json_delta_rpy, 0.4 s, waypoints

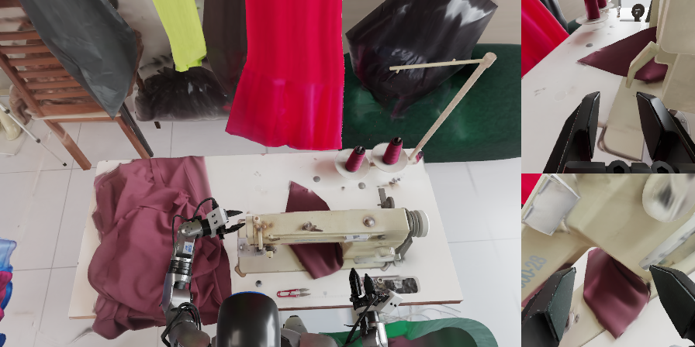R 184 -291 132, 98 0 -18, -13 -69 -71, 65. L 370 40 107, 31 -90 -30, -95 -30 -9, 33. Camera 19 -19 1122, 44 -1 -90, -4 -100 -1

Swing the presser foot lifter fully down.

{"right": {"position": {"x": -0.3, "y": 0.1, "z": 0.1}, "rotation": {"roll": -0.1, "pitch": -0.1, "yaw": 0.1}, "grip": 0.81}, "left": {"position": {"x": 0.4, "y": 10.0, "z": 6.0}, "rotation": {"roll": -1.0, "pitch": -0.5, "yaw": 1.4}, "grip": 0.49}}
